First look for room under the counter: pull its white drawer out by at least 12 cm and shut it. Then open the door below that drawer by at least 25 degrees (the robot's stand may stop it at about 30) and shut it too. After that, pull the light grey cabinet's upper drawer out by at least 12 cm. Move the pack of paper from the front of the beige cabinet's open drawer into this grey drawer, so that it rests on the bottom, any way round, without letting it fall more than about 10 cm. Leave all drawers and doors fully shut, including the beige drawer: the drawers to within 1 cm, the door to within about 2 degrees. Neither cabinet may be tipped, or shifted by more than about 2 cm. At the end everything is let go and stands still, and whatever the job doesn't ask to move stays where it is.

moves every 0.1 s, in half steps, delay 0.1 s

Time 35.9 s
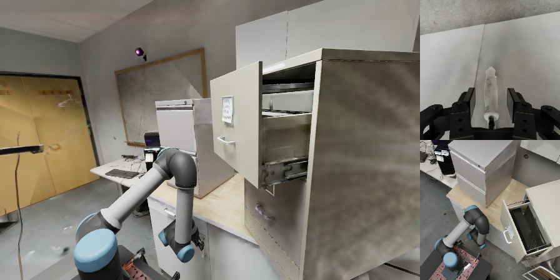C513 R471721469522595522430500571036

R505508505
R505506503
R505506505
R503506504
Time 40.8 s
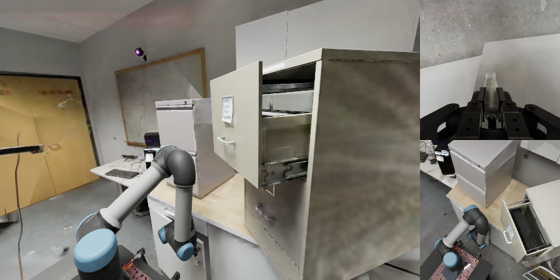C513 R464724460509599508434500575012

R488502488497502505490
R488502488
R490502490497500505490
R488502488
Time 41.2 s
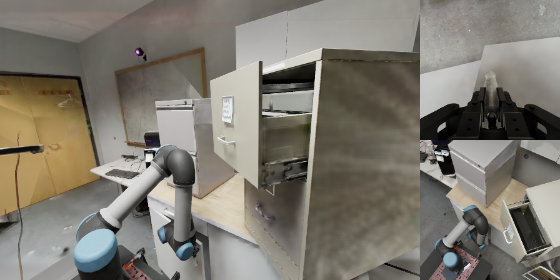C513 R462724458508599507435500576012

R490502490497500505490
R490502490
R492502491496502503490
R492502491
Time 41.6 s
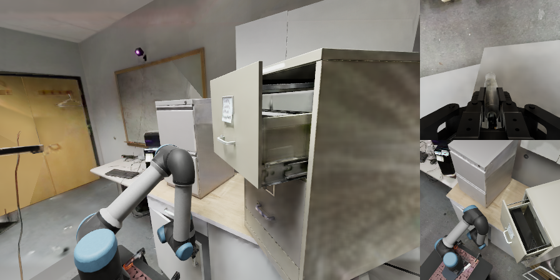C513 R461724457506600505435500576012

R493502493496502503490
R493502493
R493502493
R493502493498500502490
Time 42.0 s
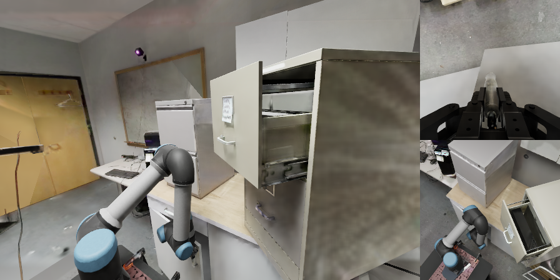C513 R460724456505600504436500577012

R493502493
R492502491497500505490
R492502491
R492502491
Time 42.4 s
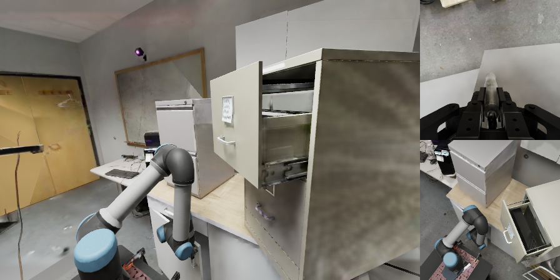C513 R460724456504600503436500577012

R493502493
R493502493
R495502495
R497502496
